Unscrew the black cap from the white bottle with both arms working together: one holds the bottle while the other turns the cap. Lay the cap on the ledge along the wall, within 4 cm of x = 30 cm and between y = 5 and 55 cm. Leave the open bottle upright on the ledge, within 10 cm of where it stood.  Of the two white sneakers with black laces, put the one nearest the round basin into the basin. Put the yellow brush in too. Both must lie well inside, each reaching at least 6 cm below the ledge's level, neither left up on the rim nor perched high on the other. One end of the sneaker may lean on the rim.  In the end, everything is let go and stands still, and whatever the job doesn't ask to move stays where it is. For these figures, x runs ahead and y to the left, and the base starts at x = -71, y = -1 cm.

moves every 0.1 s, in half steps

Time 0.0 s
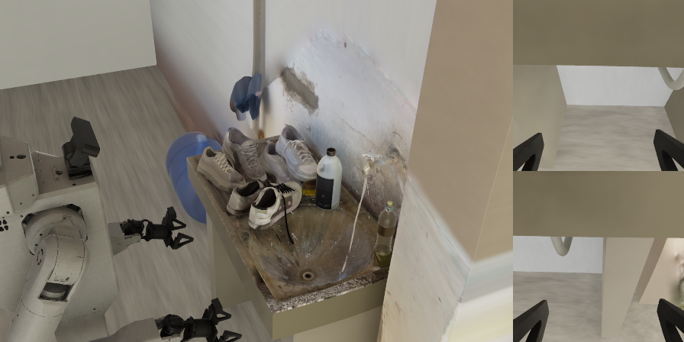C535 R485864558586536537540500408089e336851500 L437861671586536537539500408089e293851603 E500533

R500486500e500486500 L500486500e500486500
R502474496e501472498 L500472500e500472500
R502462496e501460498 L501460498e500460500
R502456496e501456498 L501456498e500456500
R502456496e501454498 L500454500e500454500
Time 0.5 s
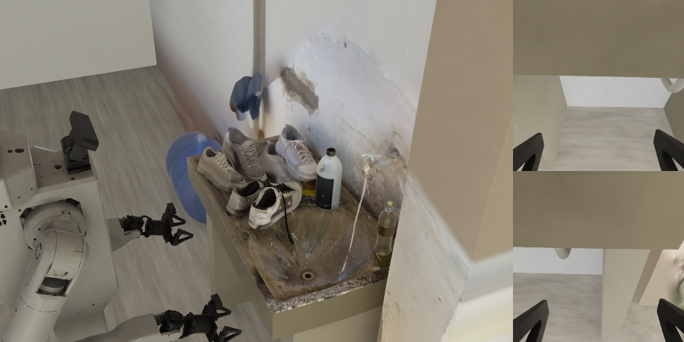C535 R485858559586536537540500408089e336846500 L437856671586536537539500408089e293846603 E500533

R502456496e501454498 L500454500e500454500
R501456498e500454500 L500454500e500454500
R501456498e500454500 L501454498e500454500
R502456496e501454498 L501454498e500454500
R502456496e501456498 L500454500e499454502
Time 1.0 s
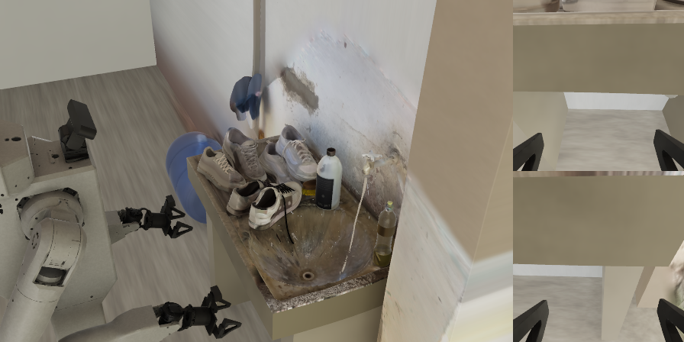C535 R485850559586536537540500408089e336838500 L437848671586536537539500408089e293838603 E500533

R502456496e501456498 L500454500e500454500
R502456496e501456498 L500454500e500454500
R502456496e501454498 L500454500e500454500
R501456498e500454500 L500454500e500454500
R500456500e502454501 L501454498e500454500
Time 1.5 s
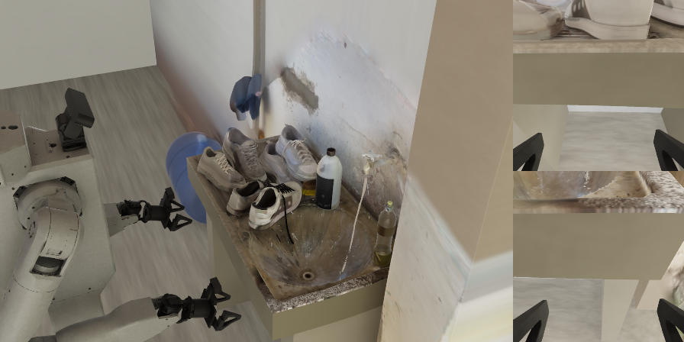C535 R485841559586536537540500408089e336828500 L437838671586536537539500408089e293828603 E500533

R502454501e502454501 L501454498e500454500
R500454500e500454500 L500454500e500454500
R500454500e500454500 L500454500e500454500
R501456498e500454500 L501454498e499456502
R501456498e500456500 L500454500e500456500
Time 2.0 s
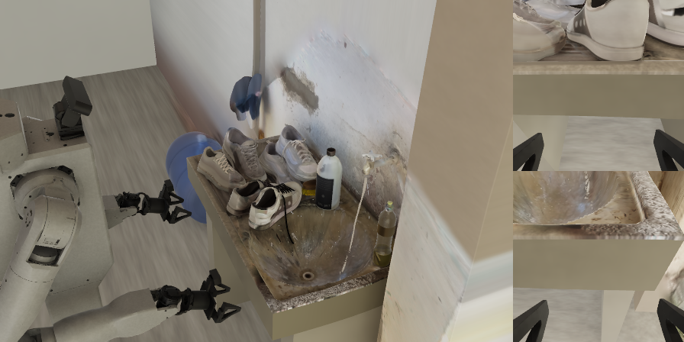C535 R485832559586536537540500408089e336819500 L437830671586536537539500408089e293820603 E500533

R500456500e500454500 L500454500e500454500
R500454500e500454500 L500456500e500454500
R500454500e501454498 L500454500e500454500
R500454500e500454500 L500454500e500454500
R501456498e500454500 L501454498e500454500
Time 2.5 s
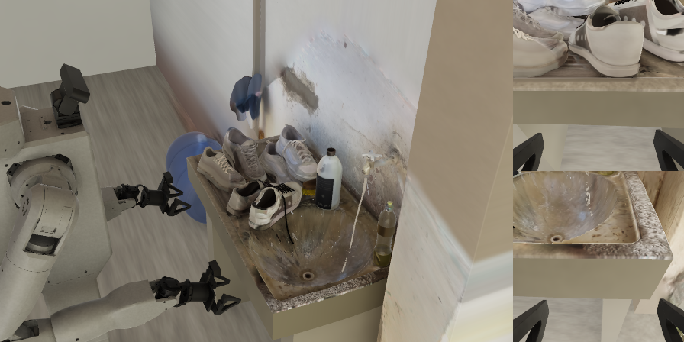C535 R485823559586536537540500408089e336811500 L437821671586536537539500408089e293811603 E500533

R501456498e500454500 L501454498e500454500
R500456500e500454500 L500454500e500456500
R500454500e500456500 L500454500e500456500
R500454500e500454500 L500454500e500454500
R500456500e501454498 L500454500e500454500
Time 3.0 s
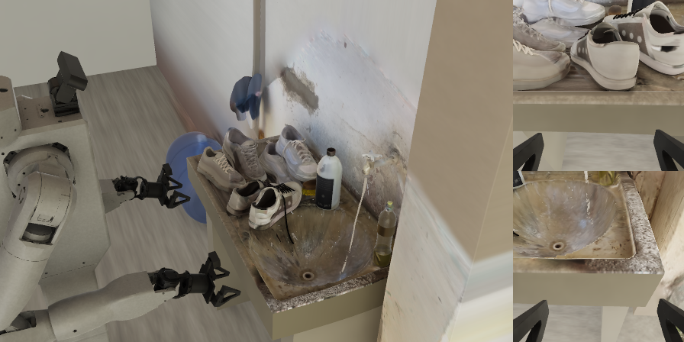C535 R485814559586536537540500408089e336802500 L437812671586536537539500408089e293802603 E500533

R500454500e500454500 L501454498e500454500
R501454498e500454500 L501456498e500454500
R501456498e500454500 L500456500e500454500
R500456500e500454500 L500454500e500454500
R500454500e500454500 L500454500e500454500
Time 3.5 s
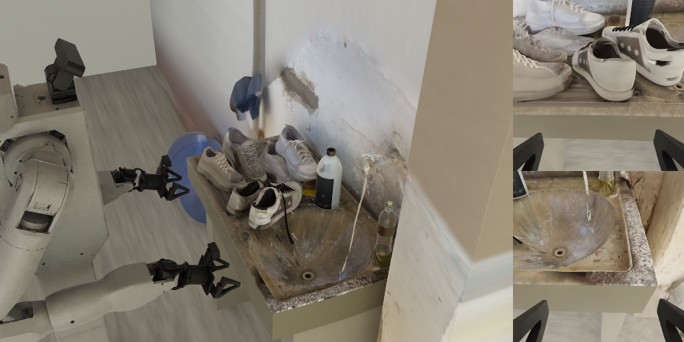C535 R485807559586536537540500408089e336794500 L437804671586536537539500408089e293794603 E500533

R500454500e500454500 L500454500e499454502
R501454498e501454498 L500454500e500454500
R500454500e501456498 L500454500e500456500
R500454500e500456500 L500454500e500456500
R500456500e500454500 L500456500e500454500
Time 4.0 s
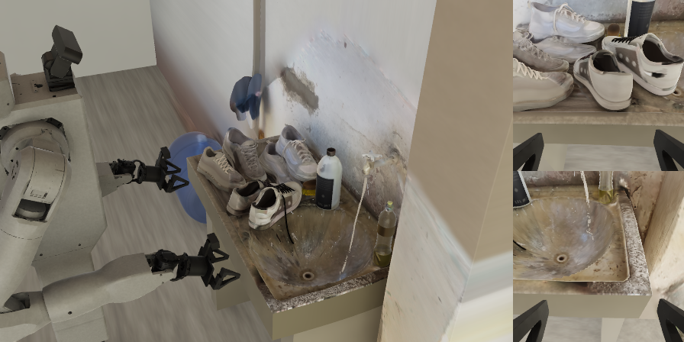C535 R485797559586536537540500408089e336785500 L437795671586536537539500408089e293785603 E500533

R500454500e500454500 L500456500e500454500
R500462500e500462500 L500462500e500462500
R500476500e500476500 L500476500e500476500
R501488498e500488500 L500488500e500488500
R501494498e500490500 Le500490500
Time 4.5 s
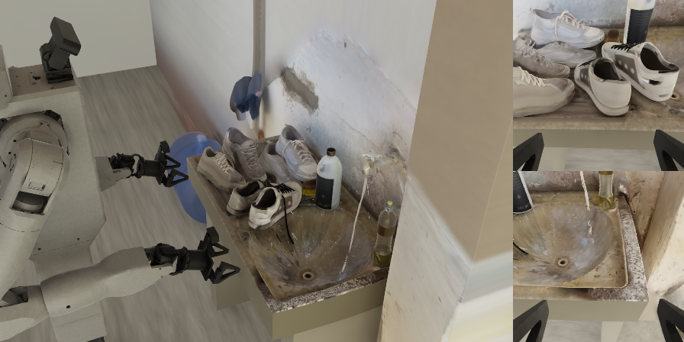C535 R485792559586536537540500408089e336780500 L437790671586536537539500408089e293780603 E500533

R500496500e500492500 Le500492500
R500496500e500492500 Le500492500
R500494500
R500496500
R500496500
R500496500
R500496500
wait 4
E499593
E499593
E499551
E499507
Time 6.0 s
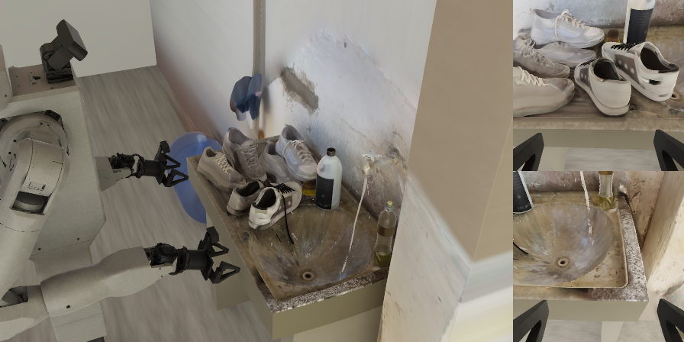C535 R485792559586536537540500408089e337780500 L437789671586536537539500408089e293780603 E500552

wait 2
B505500500
B510500500
B515500500
B518500500
B519500500
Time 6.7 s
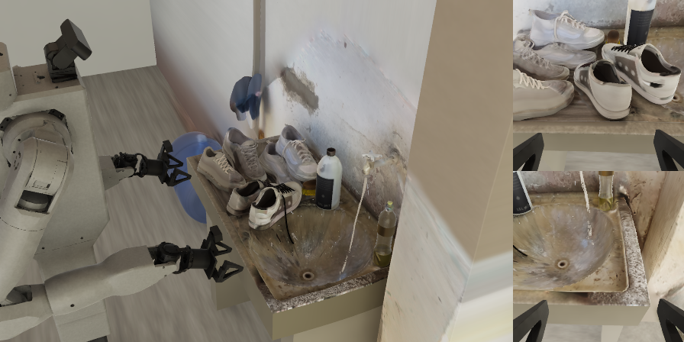C535 R487792560586536537540500408089e339780501 L440789672586536537539500408089e295780604 E500552

B520500500
B520500500
B520500500
B520500500
B520500500
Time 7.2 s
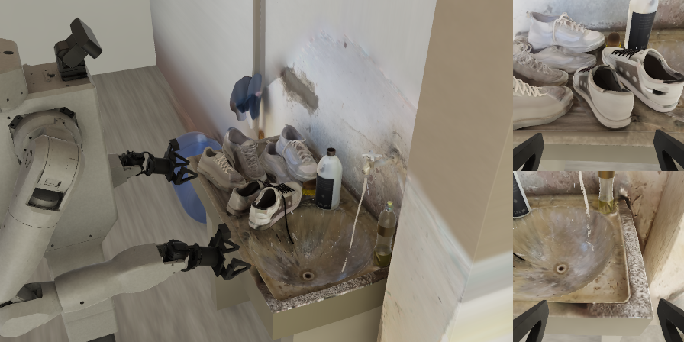C535 R493792562586536537540500408089e345780504 L445789675586536537539500408089e301780607 E500552

B520500500
B520500500
B519500500
B519500500
B519500500
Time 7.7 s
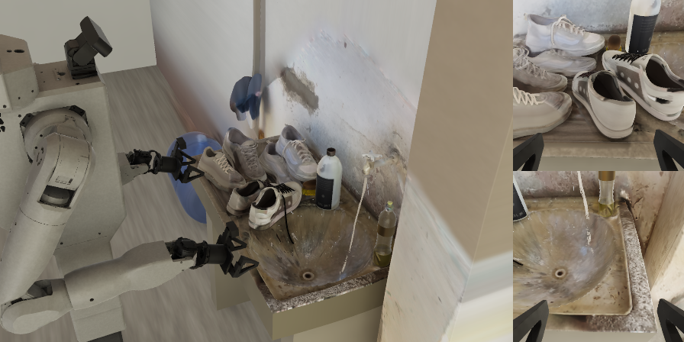C535 R499792565586536537540500408089e351780506 L451789677586536537539500408089e307780609 E500552

B519500500
B520500500
B520500500
B520500500
B520500500
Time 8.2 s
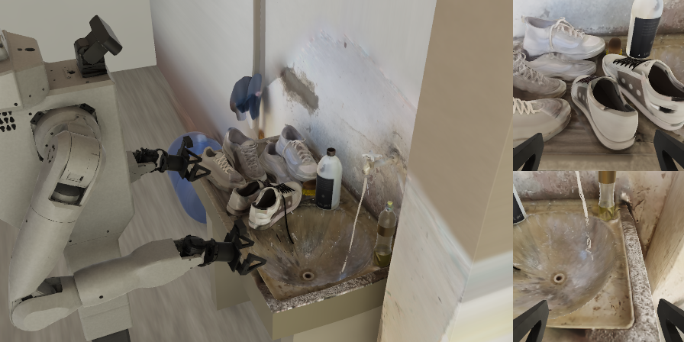C535 R504792567586536537540500408089e356780508 L456789679586536537539500408089e312780611 E500552

B520500500
B520500500
B519500500
B519500500
B519500500
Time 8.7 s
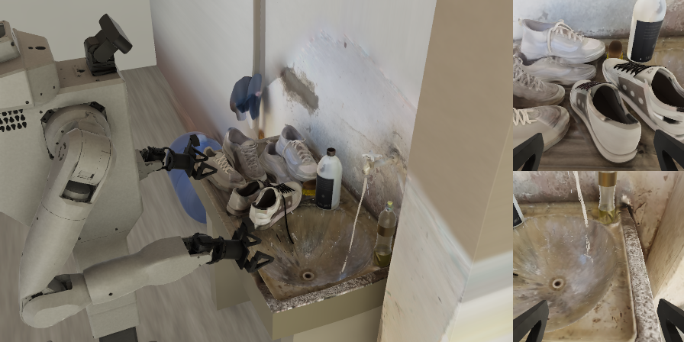C535 R510792569586536537540500408089e362780511 L462789682586536537539500408089e318780614 E500552

B519500500
B520500500
B520500500
B520500500
B520500500
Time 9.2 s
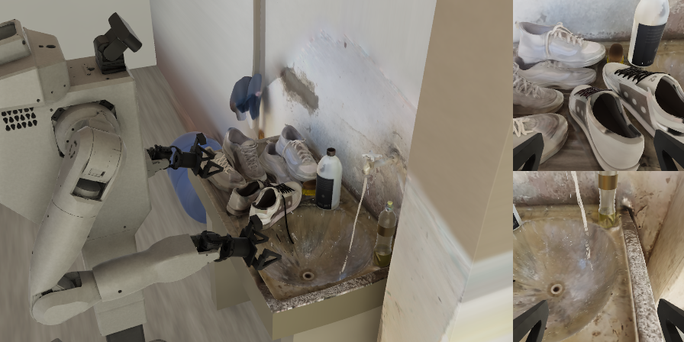C535 R515792572586536537540500408089e367780514 L467789684586536537539500408089e323780616 E500552

B520500500
B520500500
B519500500
B519500500
B519500500
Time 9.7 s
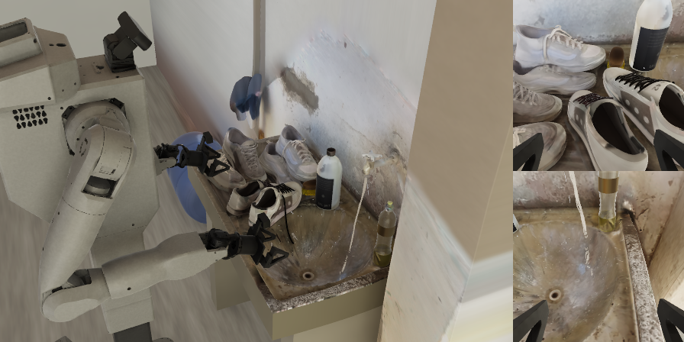C535 R521792574586536537540500408089e373780516 L473789687586536537539500408089e329780619 E500552

B520500500
B520500500
B520500500
B520500500
B520500500
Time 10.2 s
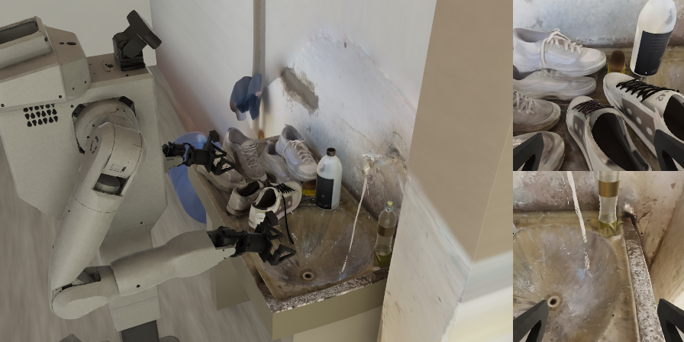C535 R527792577586536537540500408089e378780518 L479789689586536537539500408089e334780621 E500552

B520500500
B519500500
B519500500
B519500500
B520500500
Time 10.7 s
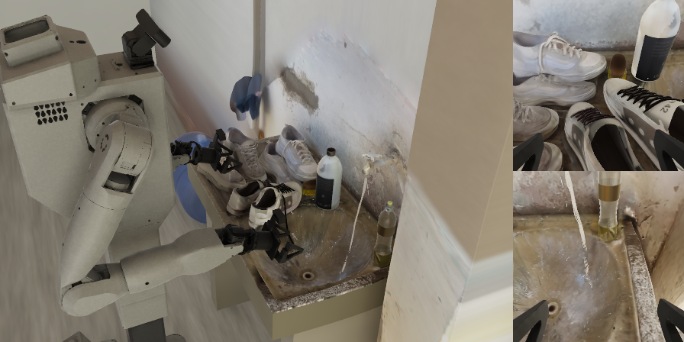C535 R532792579586536537540500408089e384780521 L484789692586536537539500408089e340780624 E500552

B520500500
B520500500
B520500500
B519500500
B520500500
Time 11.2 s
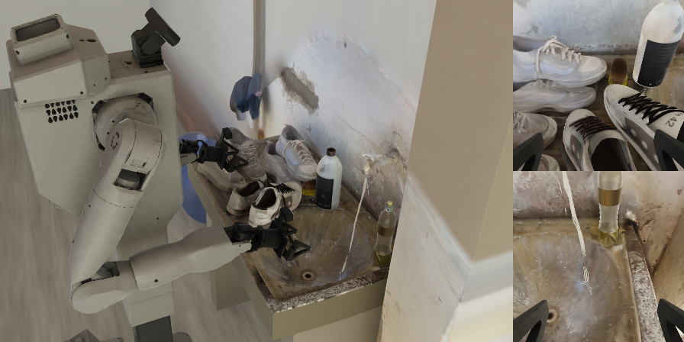C535 R537792581586536537540500408089e389780523 L489789694586536537539500408089e345780626 E500552

B519500500
B520500500
B520500500
B520500500
B520500500
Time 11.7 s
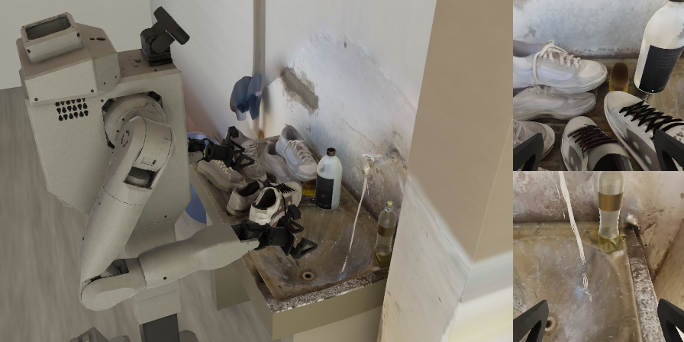C535 R543792584586536537540500408089e395780526 L495789696586536537539500408089e351780628 E500552

B520500500
B519500500
B519500500
B519500500
B520500500
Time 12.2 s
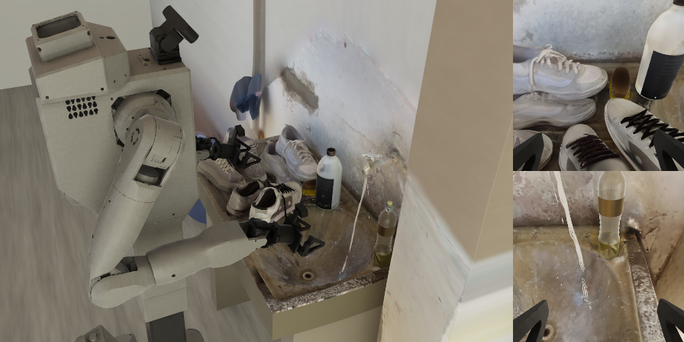C535 R549792586586536537540500408089e401780528 L501789699586536537539500408089e357780631 E500552

B520500500
B520500500
B520500500
B519500500
B519500500
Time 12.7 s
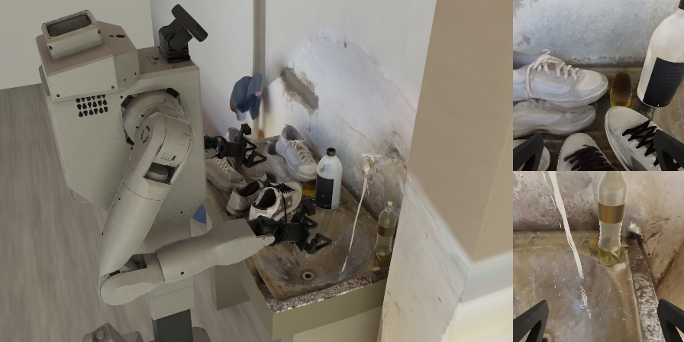C535 R554792589586536537540500408089e406780530 L507789701586536537539500408089e362780633 E500552

B514500500
B510500500
B505500500
hold
hold
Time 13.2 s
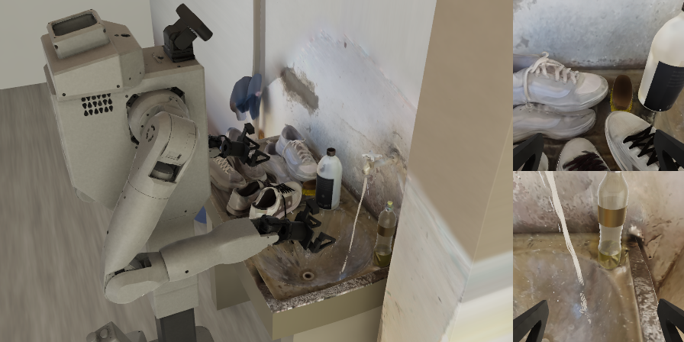C535 R557792590586536537540500408089e409780531 L509789702586536537539500408089e365780634 E500552

hold
R490498518489488500460 L508498501510512507470
R481498533481474498460 L516498503521524511470
R478496541476466496464 L519494511527530514483
R481496533474468495485 L520496513528530516500
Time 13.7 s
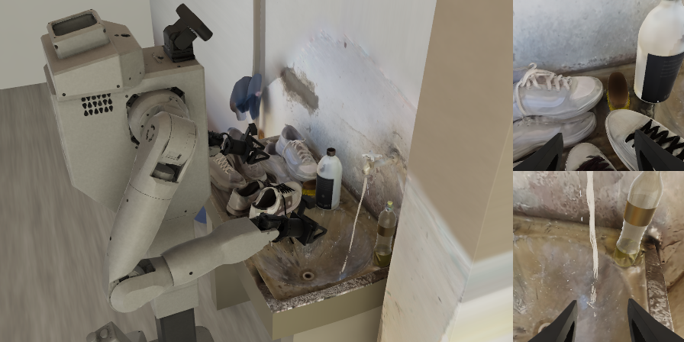C535 R553793596579541545554488417040e414779521 L512789702588538528524514404058e362780648 E500552

R483496534474468495500 L521496511528530516500
R483492540476466496500 L521496507527530514500
R483492539476468496500 L519496511527530514500
R484492537474468495500 L519498511526530516500
R483492539474468495500 L521496511528530516500
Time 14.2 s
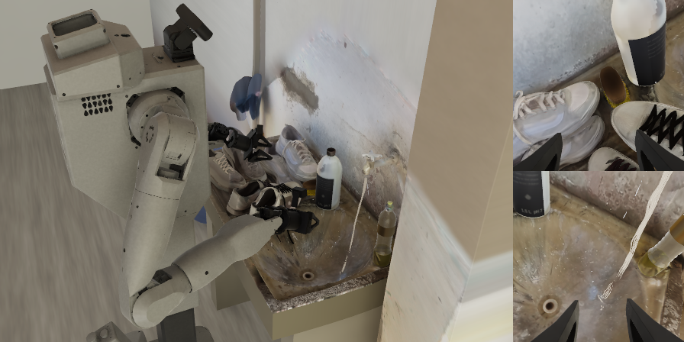C535 R547794606565551556574472439038e429777506 L516790703588545513496536407059e362777675 E500552

R483492539476466496500 L522494514529528515500
R485492539476468494500 L522496514527528514500
R485492539475468493500 L522498514527528514500
R484494541474468495500 L522496514527530514500
R486490542476468494500 L524494515527530514500
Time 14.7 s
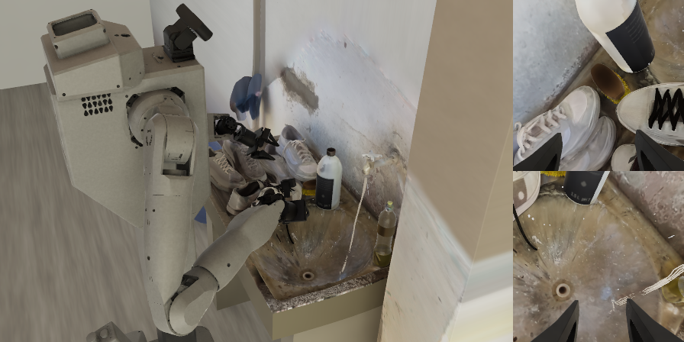C535 R539795617549562561587461470038e450775497 L521791704583555502467552421059e367770699 E500552

R491488542477468492500 L525492517528530512500
R489492541476468494500 L526492516528530512500
R492494540475470493500e593488512 L525494517529530513500
R493492541475470493500e591490522 L527492518529528513500
R493496543476470494500 L526490520528528512500
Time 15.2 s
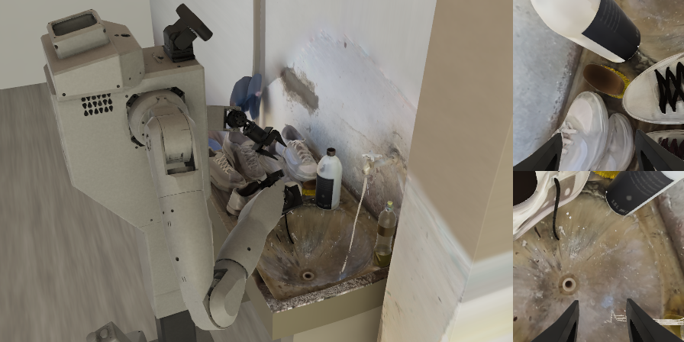C535 R532794628534573559589455504038e472772497 L526792705575566494442561446059e377760718 E500552

R490498544476468496500 L527490518526528511500
R497498538473468493500 L525492517528528512500
R498498540471466492500e595486547 L525492517527528514500
R491498546470462494500e589490560 L526490516525530513500
R489498552472464494500e586490568 L529488519526528511500
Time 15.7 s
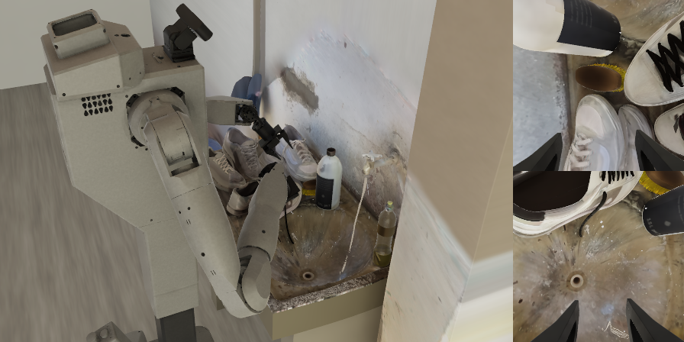C535 R527797635522583551584457533038e490769504 L530794706565576491425561474059e387754728 E500552

R489496556474464495500e583490575 L529490519526528511500
R490496554474464495500e577490579 L526492516526528511500
R492494553475464493500e571490583 L526492516526528511500
R491494555475464493500 L526492516526528511500
R491494555476468494500 L527492514526530511500
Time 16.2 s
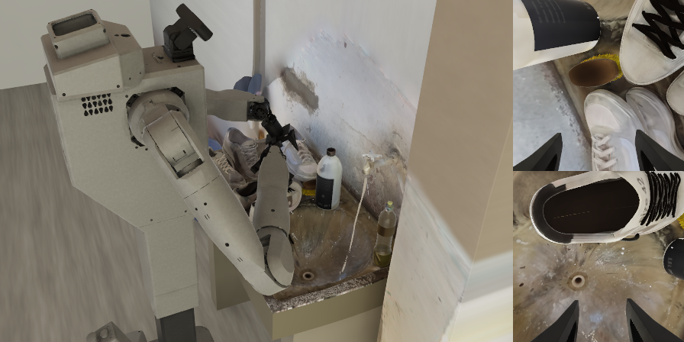C535 R520799647510594534566469569038e507767522 L535795709552585495415552511059e400749733 E500552

R493492551478470495500 L526494511526528511500
R494494543478470495500e547482577 L522496510525528513500
R494498539478468495500 L518500503523530512500
R497504532477468497500 L516502503523530512500
R500504524477470497500 L513502506525528513500
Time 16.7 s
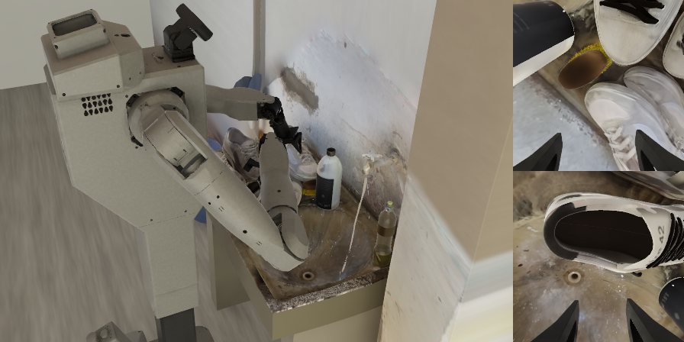C535 R516800655505599516542484589038e518763539 L537797711540592502417535543059e410748735 E500552

R502502520477470497500e559450556 L514502504525528513500
R503502519480472496500e562442553 L514500502521526511500
R508498512484480497500e556444542 L513498501514518508500
R515494515485482495500 L508498501509512504500
R511496516485480495500 L506500502509510504500
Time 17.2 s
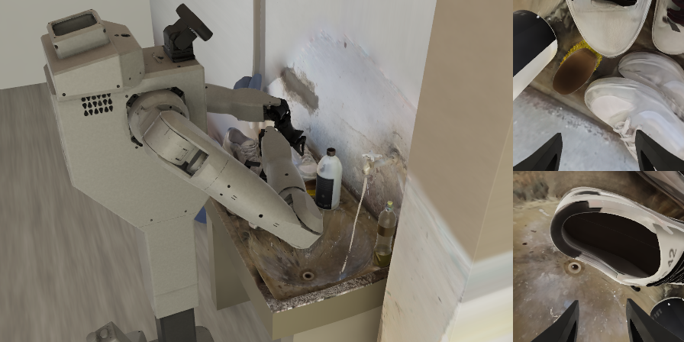C535 R516802657506600501523497597038e528754549 L539798711534594509423522560059e416747735 E500552

R502502516486480496500e537454544 L504502502508508506500
R495504511487482499500e541446542 L504500500515538506500
R505498509486484498500 L505496498524566506500
R522486514493458497500 L503492503527578507500
R512492512495432502500e537442520 L500488515529576508500
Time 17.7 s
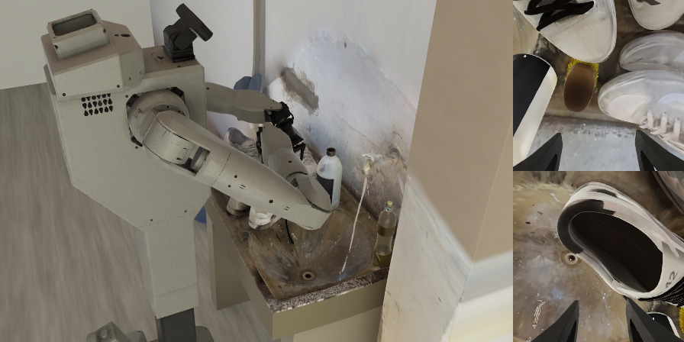C535 R515803659507599493502507600038e534746557 L539800709532594510453507588059e418744737 E500552

R502498501493422506500e539436515 L503486514518542503500
R511492500494418504500 L502488512506510501500e508462521
R521482507497420503500 L499496502e508462521
R514488504494422504500 L503490508
R506496501495454502500 L507484514
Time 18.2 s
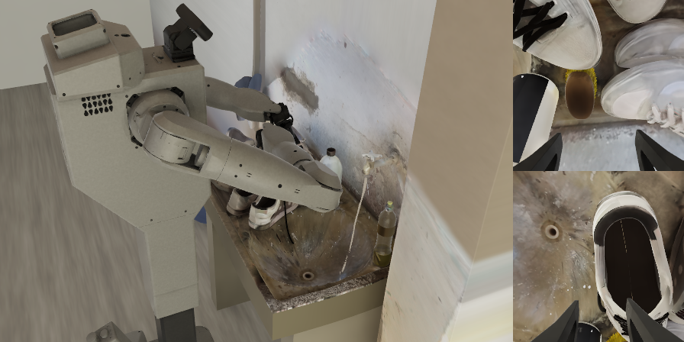C535 R515803659507599492435511575038e541735559 L538801709531594510471499596059e420738740 E500552

R506496502498488499500 L507488509
R503498503
L494504498
hold
R504498502 L501496503
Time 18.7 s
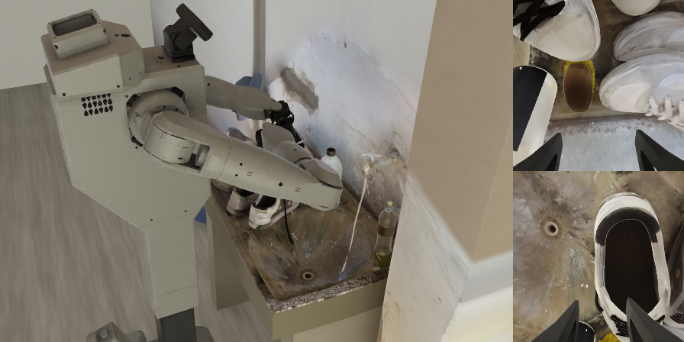C535 R515803659508599492431511571038e542734560 L540799711533594511471499596059e420737741 E500552

L501496503
hold
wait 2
R502530496502498501500
R503562493
R504580486
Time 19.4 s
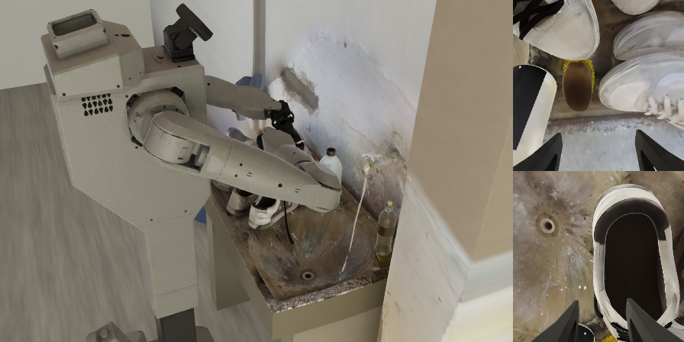C535 R517810659508599494431510572038e540736560 L540799711533594511470499596059e420737741 E500552

R498580484e460564483 Le508474512
R499558491e458564482 Le509470515
R497550492e463554484 L504488506
R493540486 L508486508
R495524491
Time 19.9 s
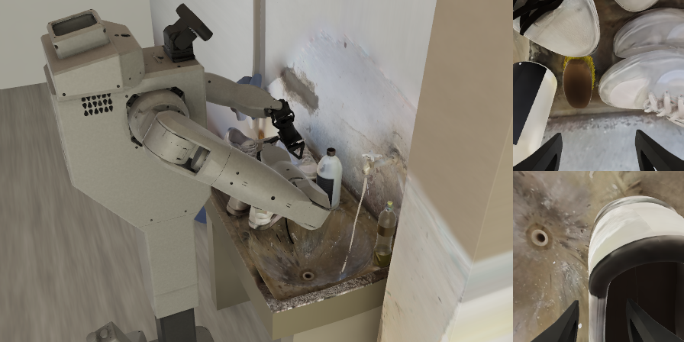C535 R516823657507599493431510571038e533747557 L540798711533594511470500595059e421734742 E500552

R501506498499500502461 L495504496e507480509
R506498501500500500461e493508497 L495504496e505480509
R503496499500498500476e493508495 L501494503
R498498499500498500489 L505490504
R498498499500500500489
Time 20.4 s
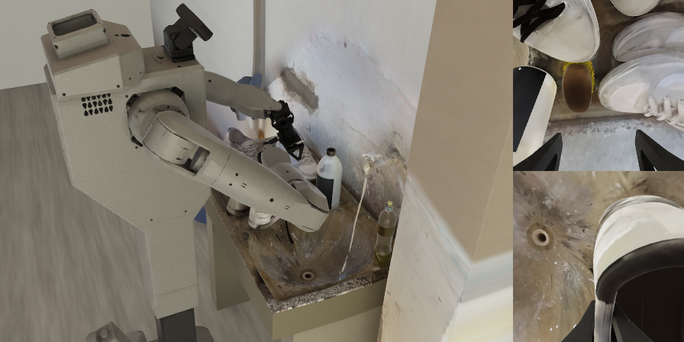C535 R517823657507599492431511571011e533748556 L540799711532594511471499596059e421732743 E500552

R498496499502500501489 L497502497
R506468492
R510440487
R513432464500502500490
R527436453503504497490
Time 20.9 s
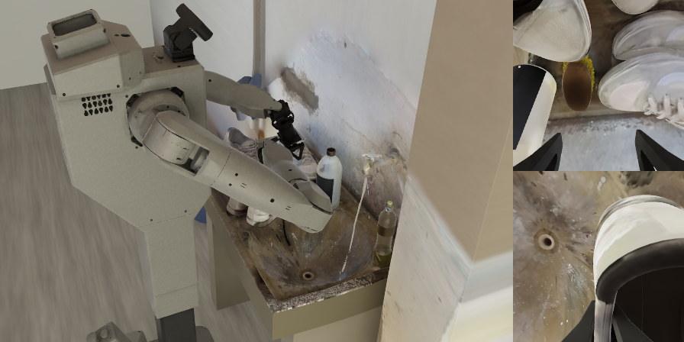C535 R516816652505600492430509571011e534746551 L540799711533594511470499596059e422732743 E500552

R525460422502508496490 Le508478508
R519480395501510498490 Le509474510
R519490386500512500490 L505490504
R523492388501514498490 L507488505
R543496401501518498490 L502528479503504488500
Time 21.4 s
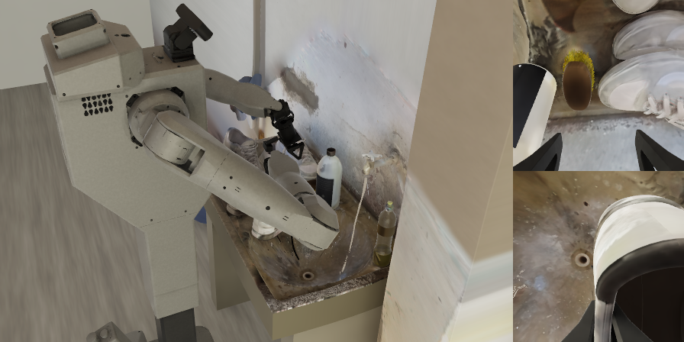C535 R521814628504599491438510577011e535741528 L541798711535593511470500595059e422730744 E500552

R559498414501522498490 L501562457506510476500
R579502428501526498490 L498588449505512478500
R589504436502528496490 L495598452503510488500
R576506446501522498490 L515576471501506492500
R565504445499518497490 L524558484
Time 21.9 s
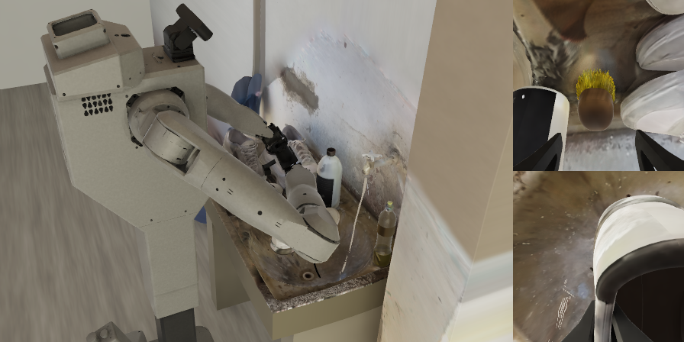C535 R538816612503599490454510588011e533735512 L542817704549587512477499597059e421737741 E500552

R538498462501510498490 L523532497
R523494477 L512520497
R510492491 L504508495
R505492504 L501504494
R504490506 L500502496
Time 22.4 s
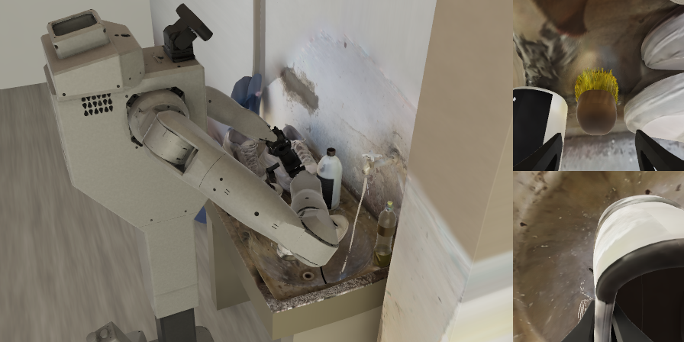C535 R541817606503599490457511590011e532733507 L545819704549586512477499597059e423739739 E500552

R506490507 L500502496
R506490507
R506490507
R505492504
R503494503
